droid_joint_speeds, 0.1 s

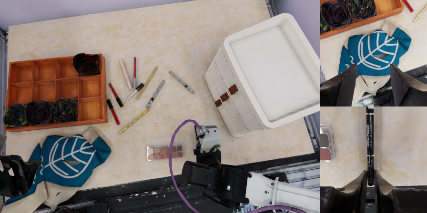R joints 68 73 32 -37 27 68, 122 -132 30, 47 0 -88, -5 -100 -3, 10. L joints 25 51 67 -71 30 36, 198 327 257, 66 -24 -71, -34 -94 -1, 49. Camera 157 6 764, 23 -4 -97, -16 -99 0

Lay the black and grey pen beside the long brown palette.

[-0.04, 0.10, 0.06, -0.07, 0.00, -0.01, 1.00, 0.00, 0.00, 0.00, 0.00, 0.00, 0.00, 0.44]
